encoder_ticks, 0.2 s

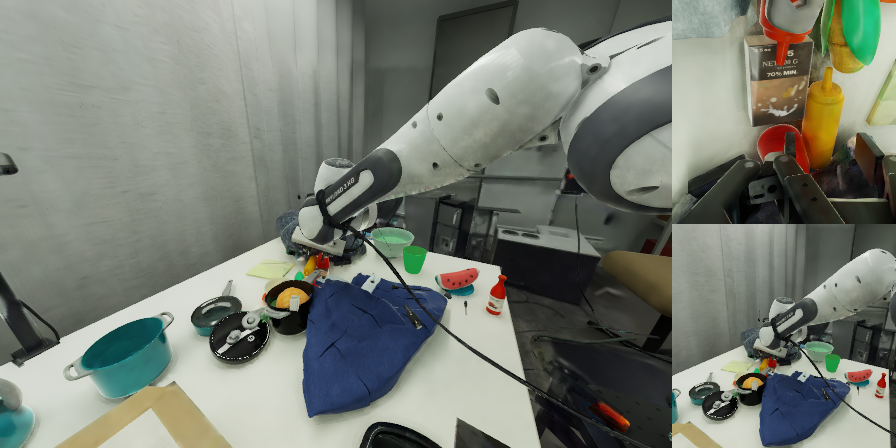R joints 14 57 -31 -76 29 152 47, 832 -145 76, 41 -20 -89, 86 41 30, 48. Camera 429 357 410, 50 -80 -33, -85 -53 -1
2209,2701,1699,1182,2375,3777,2588,48

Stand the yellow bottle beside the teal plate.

2209,2706,1694,1209,2380,3752,2607,48
